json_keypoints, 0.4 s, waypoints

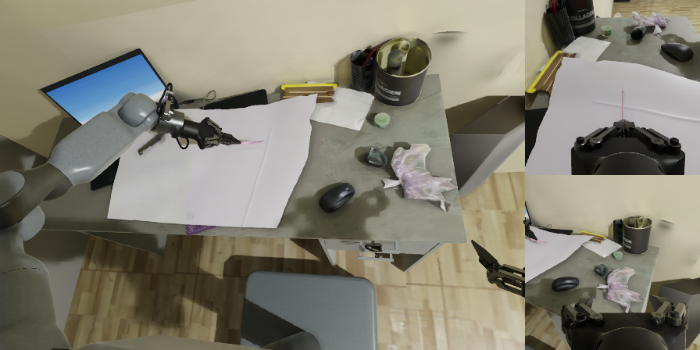R 300 -436 235, 74 33 -58, 41 -91 -1, 89. L 588 126 61, 4 -75 -66, -100 -5 0, 3. Camera 157 -201 850, 37 27 -89, 9 -96 -26
{"right": {"points": [210.8, -476.7, 304.8, 277.4, -386.5, 235.3, 321.9, -486.5, 234.3]}, "left": {"points": [583.0, 215.7, 141.2, 576.2, 125.5, 61.4, 599.6, 126.8, 61.5]}}

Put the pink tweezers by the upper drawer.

{"left": {"points": [535.2, 53.4, 144.6, 560.3, -33.2, 64.8, 578.9, -25.6, 64.9]}}
